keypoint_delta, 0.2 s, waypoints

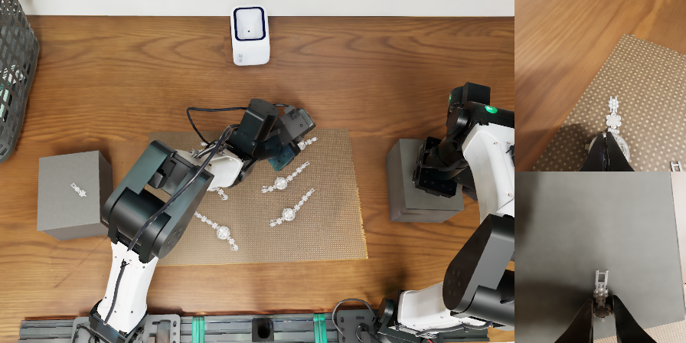R 349 792 286, 0 100 0, -30 0 -95, 11. L 117 869 410, 70 59 41, 52 -1 -86, 1. Camera 903, 3 93 36, 100 -3 0

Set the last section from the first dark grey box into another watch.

R501489499499501494501500502 L500500500498500504502500496
